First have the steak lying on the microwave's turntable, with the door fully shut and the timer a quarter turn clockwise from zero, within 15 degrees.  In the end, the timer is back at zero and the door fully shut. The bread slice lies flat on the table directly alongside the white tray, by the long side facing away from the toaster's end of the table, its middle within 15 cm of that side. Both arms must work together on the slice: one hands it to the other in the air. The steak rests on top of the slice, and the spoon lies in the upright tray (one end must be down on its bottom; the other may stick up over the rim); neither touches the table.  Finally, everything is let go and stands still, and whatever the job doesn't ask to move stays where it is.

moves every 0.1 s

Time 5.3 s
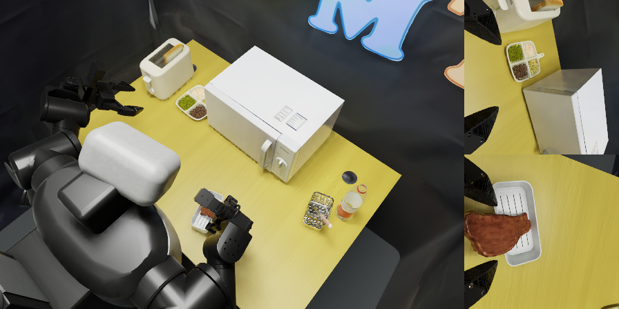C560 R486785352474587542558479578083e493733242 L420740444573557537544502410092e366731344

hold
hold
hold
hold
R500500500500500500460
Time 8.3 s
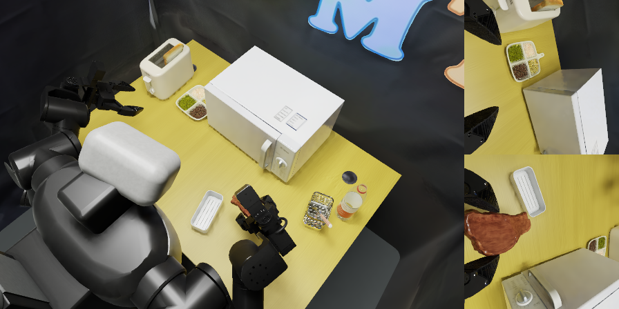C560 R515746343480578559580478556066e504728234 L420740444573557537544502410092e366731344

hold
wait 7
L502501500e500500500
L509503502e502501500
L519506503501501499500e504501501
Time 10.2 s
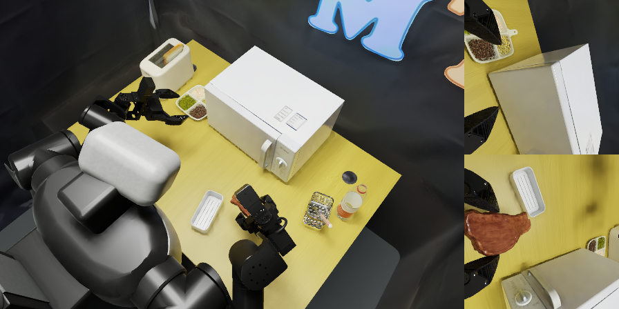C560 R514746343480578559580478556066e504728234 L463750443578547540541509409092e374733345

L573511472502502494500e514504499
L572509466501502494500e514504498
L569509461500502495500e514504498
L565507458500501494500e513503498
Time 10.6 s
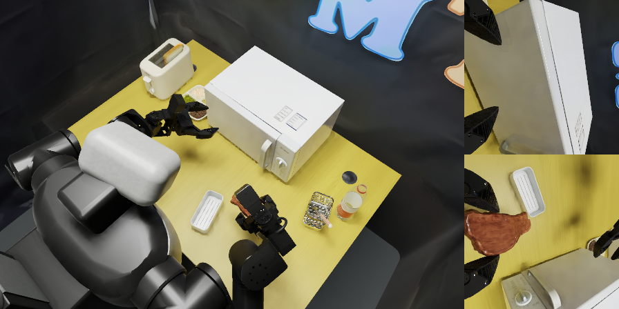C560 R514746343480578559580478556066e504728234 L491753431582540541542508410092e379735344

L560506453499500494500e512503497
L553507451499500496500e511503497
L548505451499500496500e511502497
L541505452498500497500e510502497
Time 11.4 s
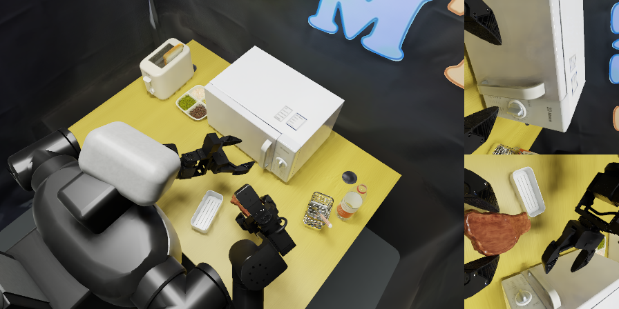C560 R514746343480578559580478556066e504728234 L520756398583534543546501411092e386736342

L512502477499499499500e504501499
L507502486e503500499
L504500494e502500500
hold
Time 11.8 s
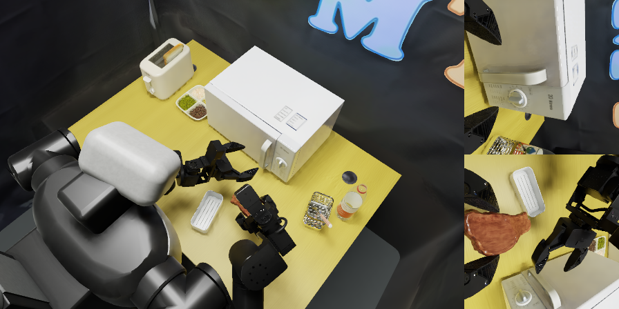C560 R514746343480578559580478556066e504728234 L522757394583534544546500411092e387736342

hold
hold
hold
L504501501499500500460
L507503503499500500460
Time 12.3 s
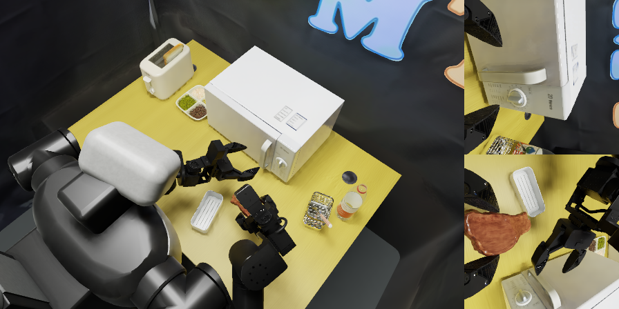C560 R514746343480578559580478556066e504728234 L523757394583534544546500411079e388736342

L508503505500500500460e504499516
L507503504500500500475e502498519
L506503505501501500490
L504502502
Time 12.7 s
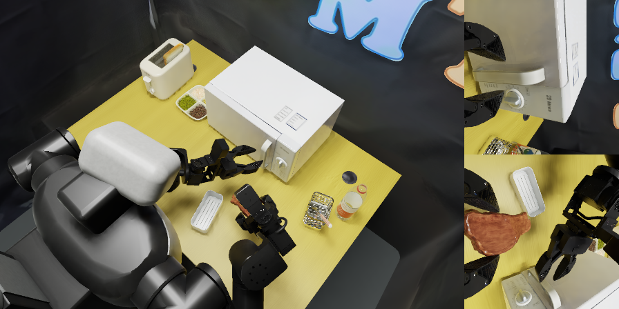C560 R514746343480578559580478556066e504728234 L526758395583534543546499411046e389736347

L503503502
L504502502e501498514
L505502502e501497517
L504502504
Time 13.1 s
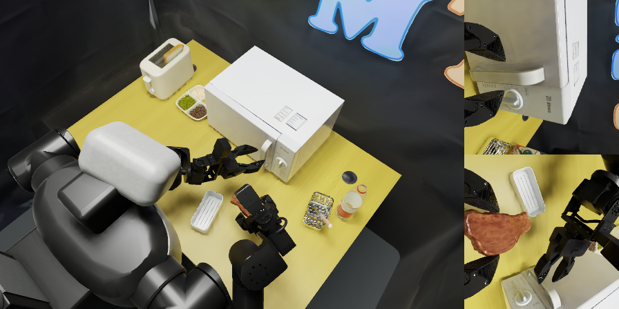C560 R514746343480578559580478556066e504728234 L528759396584534543546499411046e390735351

L503502502
L503502502
L504502502
L504502502e502497512
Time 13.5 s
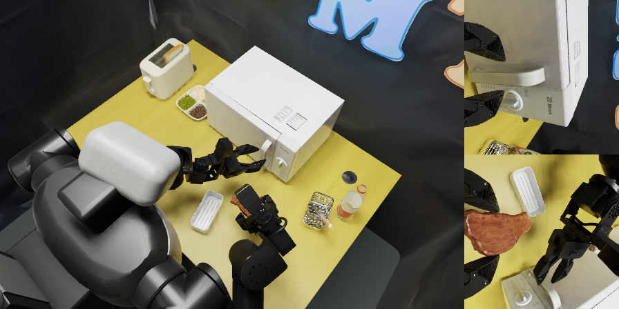C560 R514746343480578559580478556066e504728234 L529760397584534543546499411046e391735352

L504501501e501497514
L503501503
L503502502
L503502502
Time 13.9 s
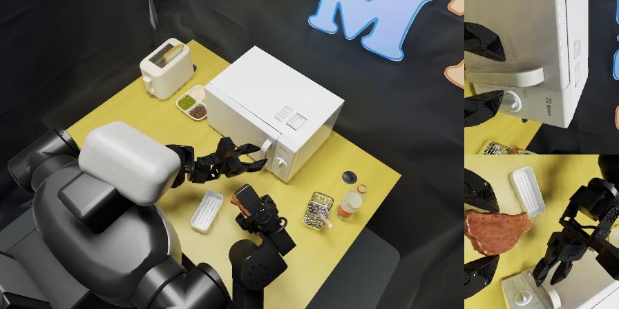C560 R514746343480578559580478556066e504728234 L530760398583534543546499411046e392734356

L504502501
L504501501e502497510
L502500501e501497509
hold
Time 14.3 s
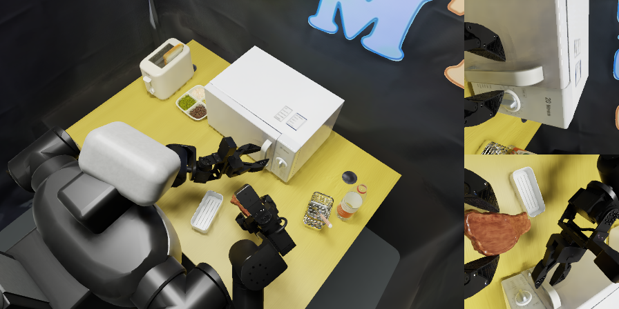C560 R514746343480578559580478556066e504728234 L532761398584534543546499411046e393734358

hold
hold
L499501500501500501460
L499501500501500501460
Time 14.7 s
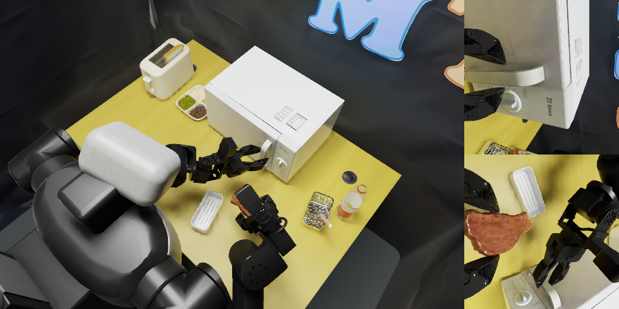C560 R514746343480578559580478556066e504728234 L532761398584534543546500411030e393734358

L500499500500500500464
L499499503500499500477
L499499503500499500477
L499499503500499500477
L499499503
L500499503
L500499503
L499499503
L499499502
L499499502
L496499500501501500490
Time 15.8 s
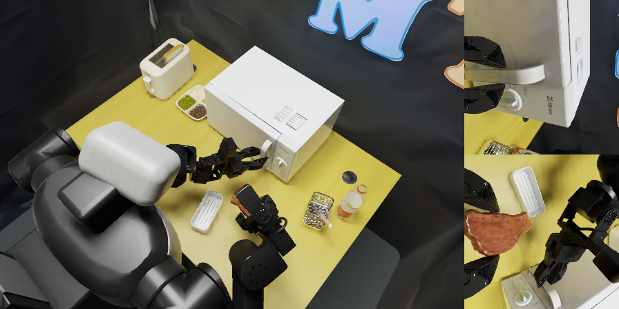C560 R514746343480578559580478556066e504728234 L532761397583535543546499411024e393734358

L493499497
L490499495501503500490
L488499493501504500490
L488499493500504500490
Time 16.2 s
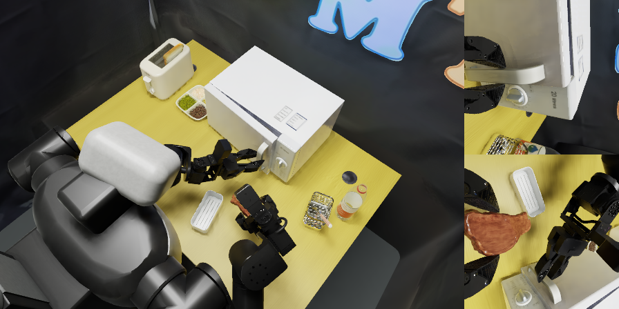C560 R514746343480578559580478556066e504728234 L528761394585535539541500409024e388733359

L491499496
L490499496501502499490
L488499494501503499490
L487499494501504500490
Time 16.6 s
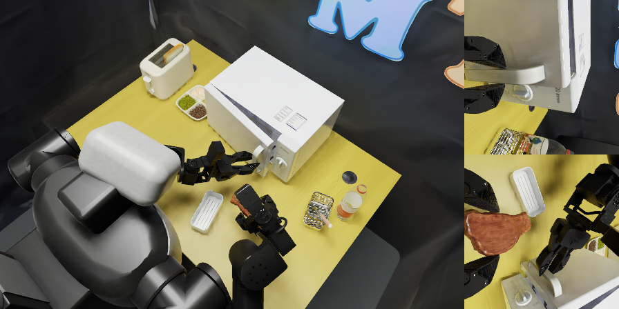C560 R514746343480578559580478556066e504728234 L524761391587534535538499407024e382732359

L488499494501504500490
L487499495500503500490
L487499494500503500490
L486499494501504500490
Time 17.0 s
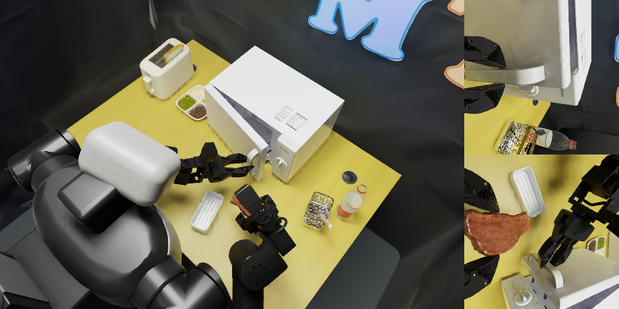C560 R514746343480578559580478556066e504728234 L519761388589534531533499406024e376730360

L487499495501504500490
L487499496500503500490
L487499496500503500490
L486499495500504500490
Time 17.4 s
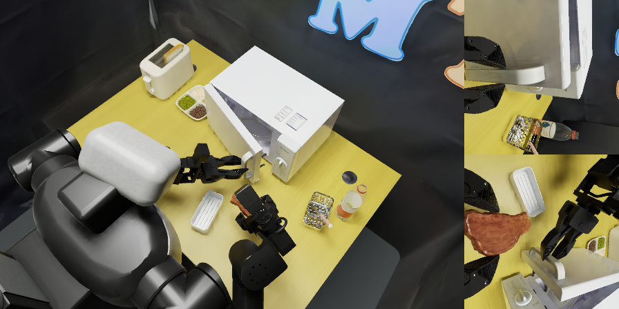C560 R514746343480578559580478556066e504728234 L514761386590535526528499404024e370728362

L487499496501504500490
L487499496501503500490
L486499496500503500490
L486499496500504499490
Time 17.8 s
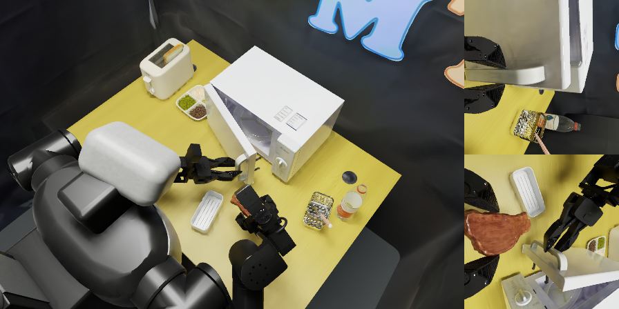C560 R514746343480578559580478556066e504728234 L508761383591535521523499403024e364725363

L487499497501504499490
L486499497501503500490
L486499497500503500490
L486499497500504500490
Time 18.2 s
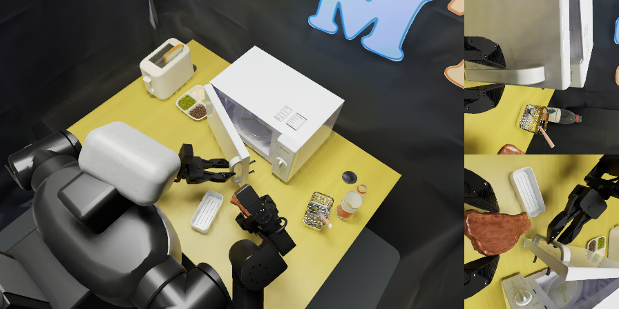C560 R514746343480578559580478556066e504728234 L503761382593534516517499402023e358721365

L486499497500504500490
L486499498500503500490
L486499498501503500490
L486499498501504500490
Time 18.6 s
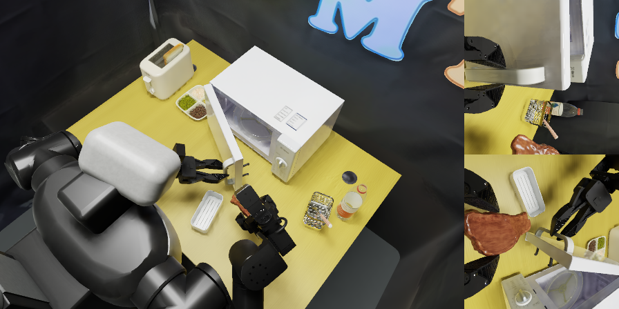C560 R514746343480578559580478556066e504728234 L498761380593534512513499401023e354717366

L486499498500504500490
L486499499500503500490
L487499499500503500490
L488499499500503500490
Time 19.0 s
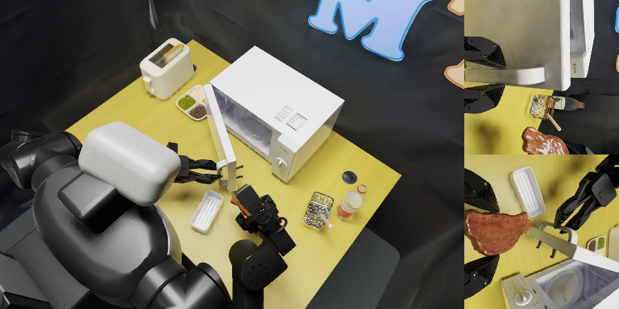C560 R514746343480578559580478556066e504728234 L492761379594535507507499400023e349711368

L489499500500503499490
L490499500500503499490
L491499500
L492499501500502500490
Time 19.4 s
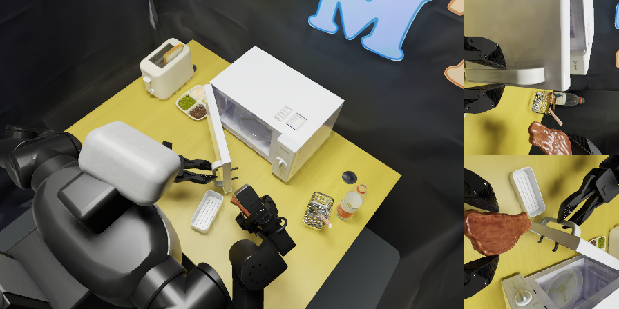C560 R514746343480578559580478556066e504728234 L488761378594534504504499400023e346708370

L493499501
L494499501501502500490
L494499501
L494499501500502500490
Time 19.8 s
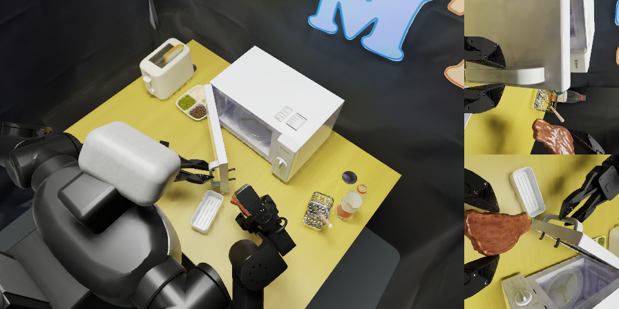C560 R514746343480578559580478556066e504728234 L485761378594535501501500400023e344705371

L495499501
L496499501
L496499501500501499490
L497499501
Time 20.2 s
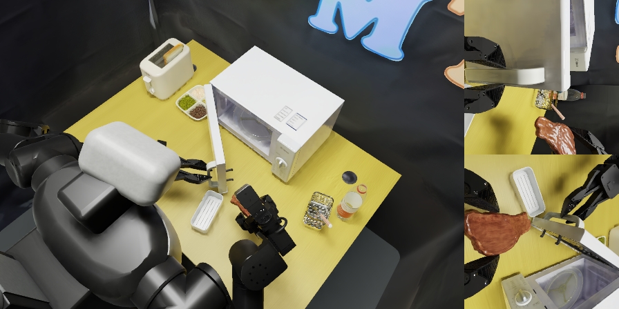C560 R514746343480578559580478556066e504728234 L483761378594534499500500400023e343703372

L497499501
L496499501
L496499501500501500490
L496499501
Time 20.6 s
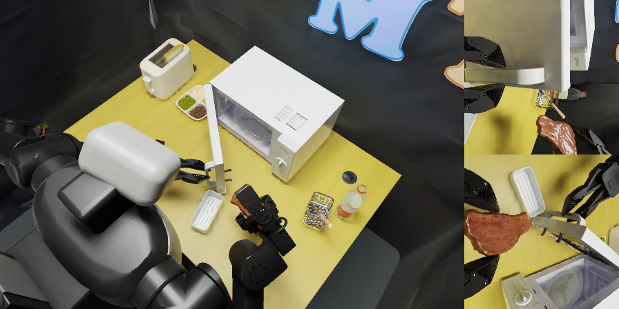C560 R514746343480578559580478556066e504728234 L482761378594534499499500400023e342702372

L495499501500502500490
L495499501
L496499501
L498499501
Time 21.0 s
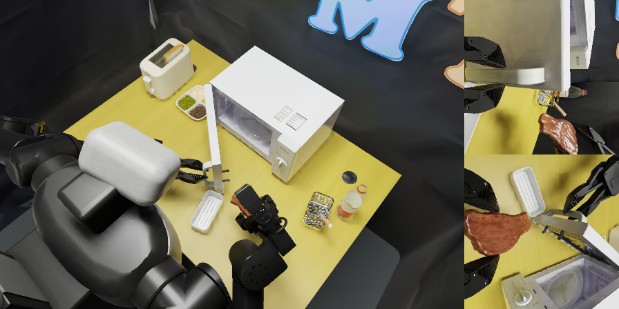C560 R514746343480578559580478556066e504728234 L480761378594535497497500400023e342700373

hold
hold
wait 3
R501501502e500500500
R501502507502500501490e499501501
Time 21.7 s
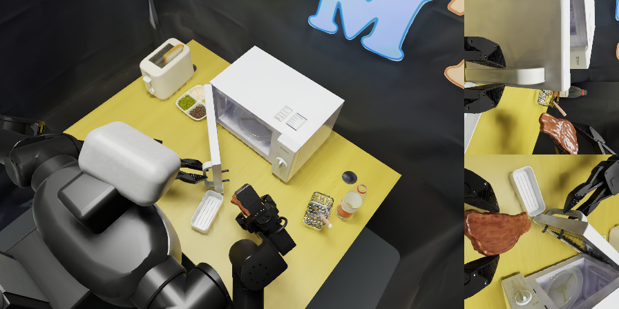C560 R514746344480577560580477556066e504728234 L480761378594535497497500400023e342700373

R500505514503501502490e498502503
R501509520504503502490e498503506
R500511526506503503490e498503507
R499512531507503504490e498504509
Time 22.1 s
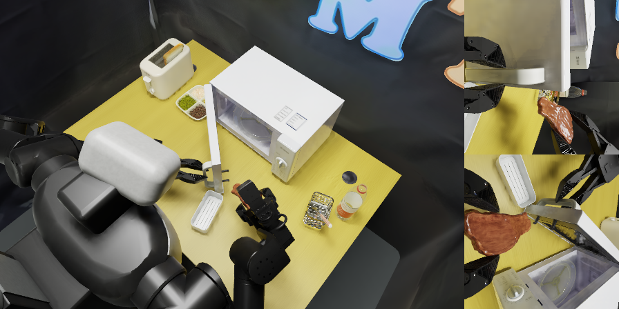C560 R515749353480572567582475551066e504729236 L480761378594535497497500400023e342700373

R500513534507505505490e498505512
R499513537507506506490e498505514
R498513539508507507490e498505514
R499513540508508507490e498504514
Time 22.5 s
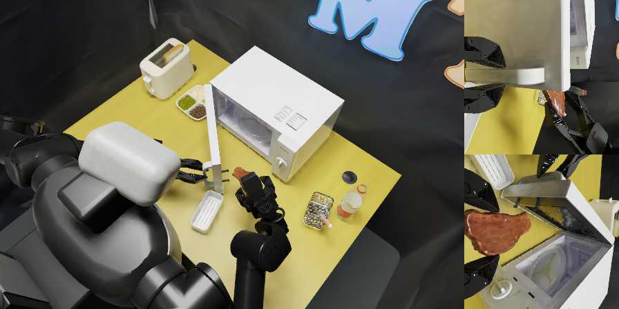C560 R515754369482561577589477539066e503731242 L480761378594535497497500400023e342700373

R500515538508510507490e498504515
R501514537507511508490e497504515
R501516533506512509490e498504516
R504515531505512508490e498503515
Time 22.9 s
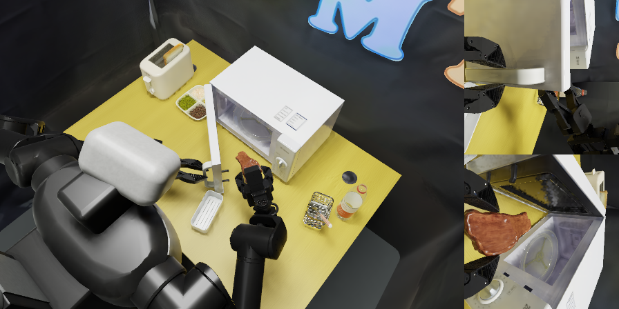C560 R517759384490551585597484521066e502732247 L480761378594535497497500400023e342700373

R504518527503512508490e498503515
R505517524503513508490e498503515
R504517519502512507490e498502513
R504518515500511506490e498502512
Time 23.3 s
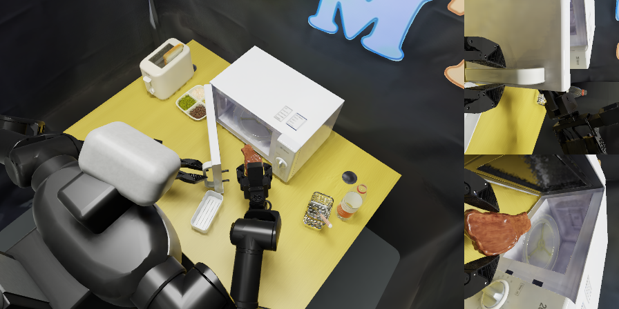C560 R520766393502547588600494502066e502733253 L480761378594535497497500400023e342700373

R504516512500510506490e499501511
R503513509500508505490e499501509
R503511505499506503490e499501506
R501505503499503502490e499500504
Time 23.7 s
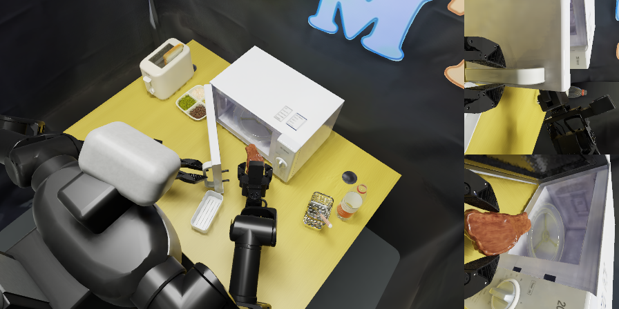C560 R522771396508548587600499491066e501733256 L480761378594535497497500400023e342700373

R499502502e500500502
hold
hold
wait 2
R497501506
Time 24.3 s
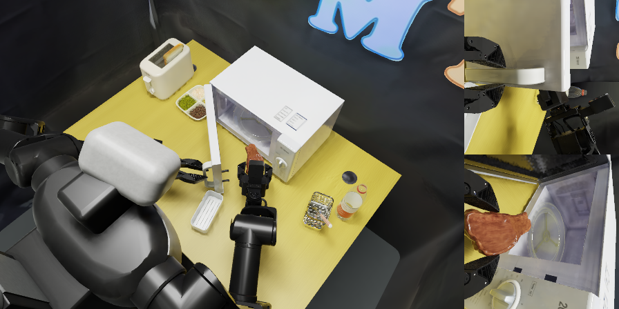C560 R521772396508549587600500490066e501733257 L480761378594535497497500400023e342700373

R496502511
R495502514
R496503513500499499490
R496503513e511497510
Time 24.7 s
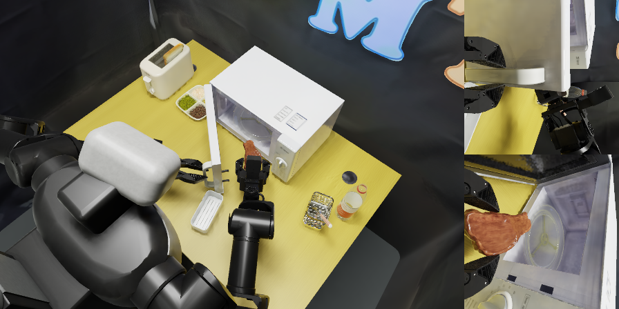C560 R519773401508548587600500491066e501733261 L480761378594535497497500400023e342700373

R496503513e512496510
R497503513
R495503513500499500490
R497501514
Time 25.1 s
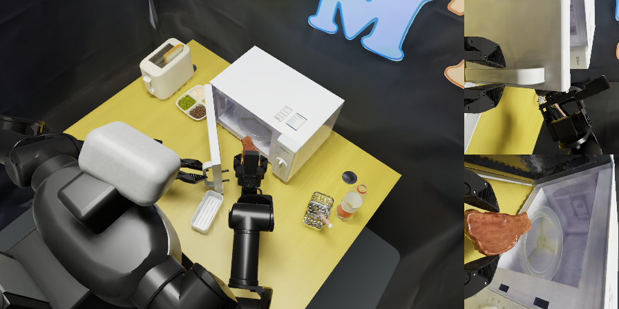C560 R518774407507548587600500492066e504732266 L480761378594535497497500400023e342700373

R500501514e509496513
R500500515e511494513
R501501513
R501500513
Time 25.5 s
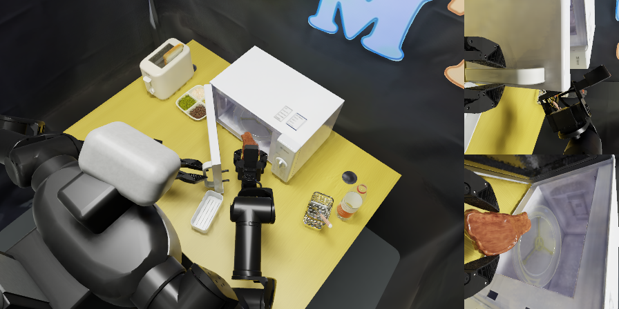C560 R518774412507549587600500492066e507731271 L480761378594535497497500400023e342700373

R501499514
R501500515
R501500514e510493513
R501500514e511492513
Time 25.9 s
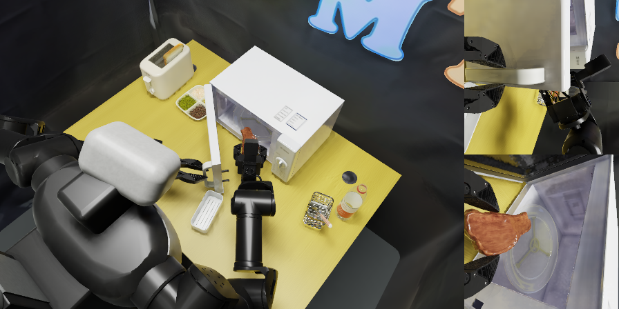C560 R518774418507548587600500492066e508729277 L480761378594535497497500400023e342700373

R503500514500501499490
R501500515
R499500514
R503500514500502500490e508492514
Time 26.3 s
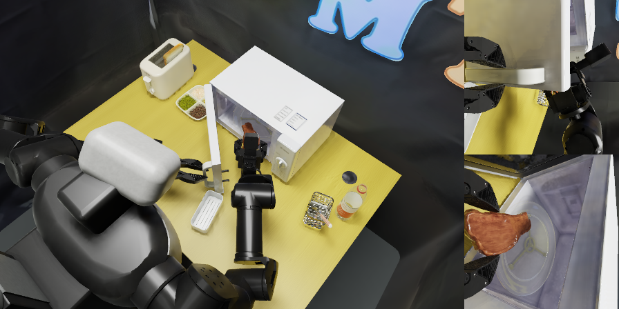C560 R519774424509548587599501490066e508727283 L480761378594535497497500400023e342700373

R504500514e509491515
R504500514500502499490
R503501513
R503501513500503500490
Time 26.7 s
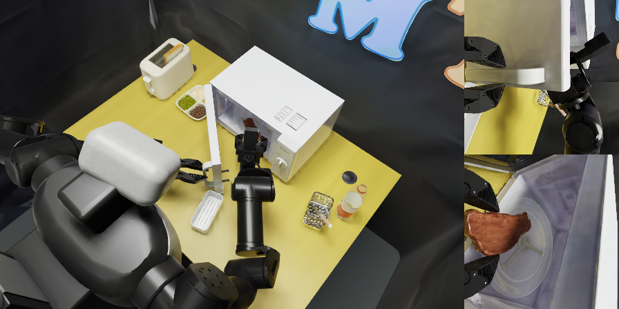C560 R520775429512548587599500487066e509725289 L480761378594535497497500400023e342700373

R508501513500504499490e505490515
R508499513500504500490e507489515
R508501510
R504500507500501499490
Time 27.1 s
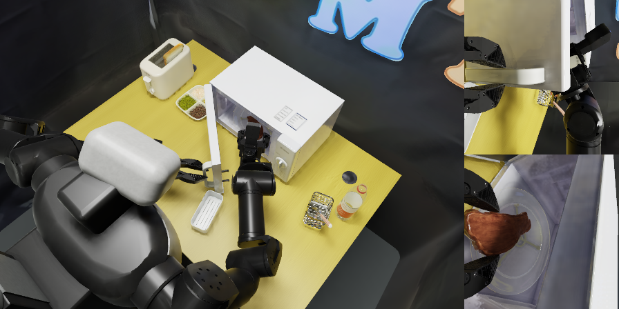C560 R523775434516548586598500482066e510721294 L480761378594535497497500400023e342700373

R503501506500502500490
R504503507
R506502508500502500490e505490511
R506502507500502499490e507490510
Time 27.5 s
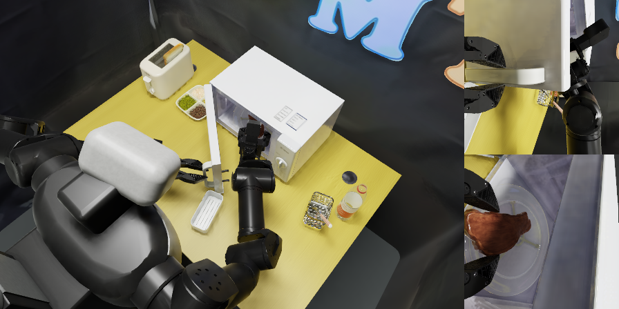C560 R524775437518548586598501479066e510719297 L480761378594535497497500400023e342700373

R505502506499502498490
R504503504
R501502504
R502503503
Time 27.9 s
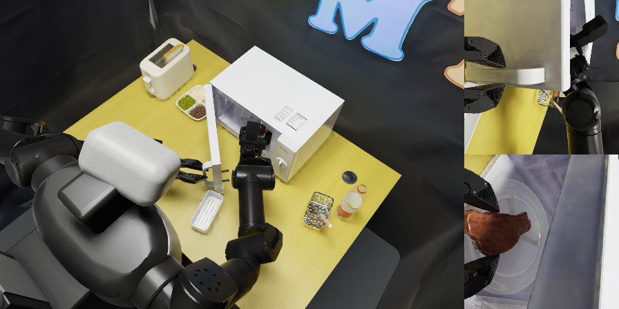C560 R526777438520549585597500477066e510717300 L480761378594535497497500400023e342700373

R501504503e504493506
R502503503501501500490e505493506
R504504502
R502505501
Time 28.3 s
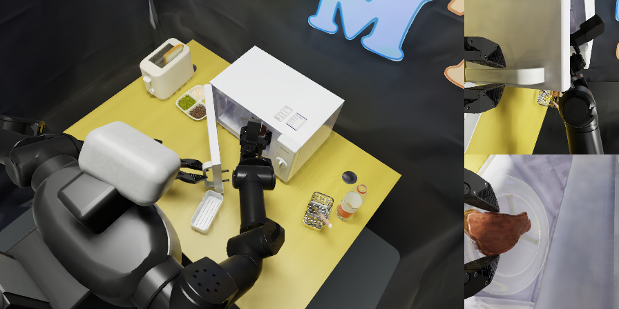C560 R526778439521548585597500476066e511715303 L480761378594535497497500400023e342700373

R500503503
R500503503
R501503502500501500490
R501502501e503494505
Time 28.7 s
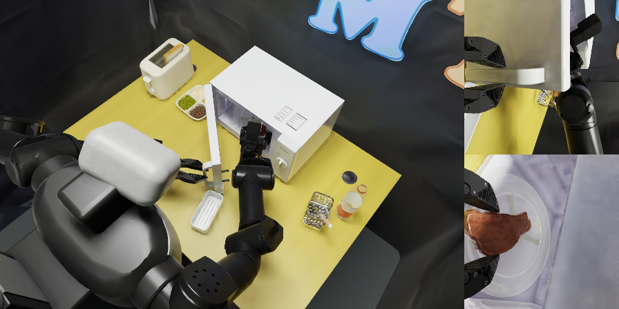C560 R527779440521548585597501476066e510715304 L480761378594535497497500400023e342700373

R500502502
R502503502
R501504502
R501503502
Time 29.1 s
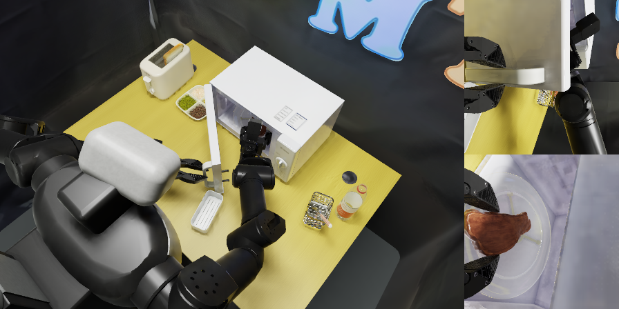C560 R527780441521548585597501475066e511712307 L480761378594535497497500400023e342700373

R501502501
hold
hold
hold
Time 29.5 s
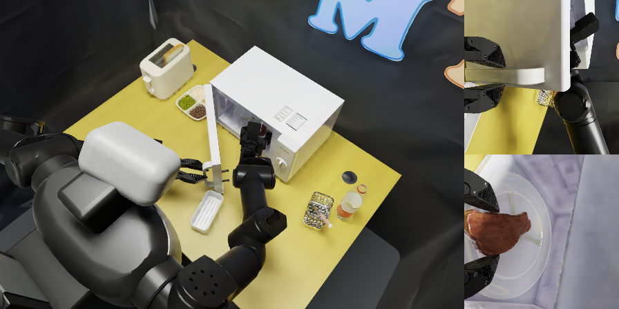C560 R527781441521548585597500476066e511711308 L480761378594535497497500400023e342700373

hold
R500499500500500500514
R500499500500500500511
R500500500500500500509
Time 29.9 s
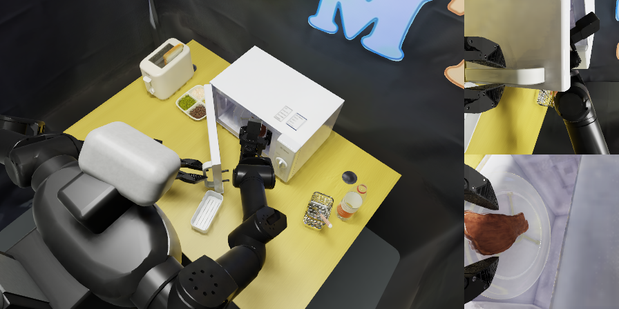C560 R527780441521548585597500476074e512711307 L480761378594535497497500400023e342700373

hold
hold
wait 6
R496491494500499500500
R493482489500497500500
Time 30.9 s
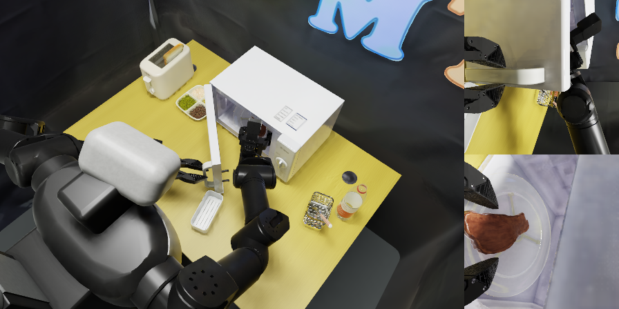C560 R526778440521548585597500476076e514711305 L480761378594535497497500400023e342700373

R490484489500496500500
R489491490500496500500
R488494490500495500500
R492497492500496500500
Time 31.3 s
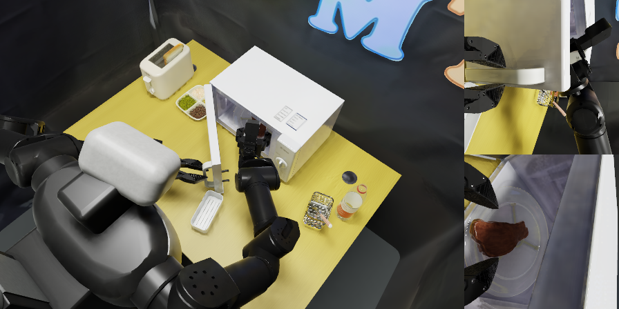C560 R523774436516548586598500482076e521711299 L480761378594535497497500400023e342700373

R492498492500497500500
R490500489500496500500
R490501487500495500500
R491500487500495500500
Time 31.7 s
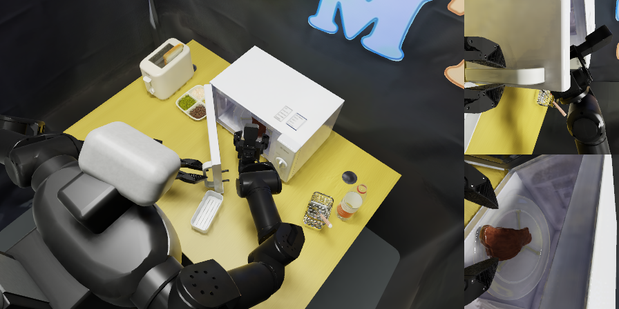C560 R520774432511548587599500487076e524712294 L480761378594535497497500400023e342700373

R492499486500496500500
R494500485500496500500
R495501485500497500500
R495500485499497500500
